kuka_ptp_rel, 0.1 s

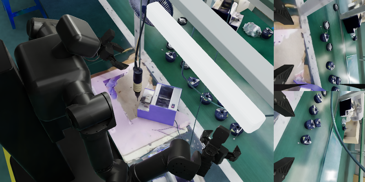R joints 2 -24 -34 -120 9 57 68, 489 -440 159, 75 32 -57, 40 -92 0, 108. L joints 24 16 13 -165 41 86 15, 346 180 125, 72 -18 -67, -25 -97 -2, 108. Camera -82 -717 1238, 28 51 -82, 88 -48 0

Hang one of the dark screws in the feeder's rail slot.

L: PTP_REL {A1 -3.83, A2 4.01, A3 -1.70, A4 6.73, A5 12.76, A6 -1.66, A7 14.55}
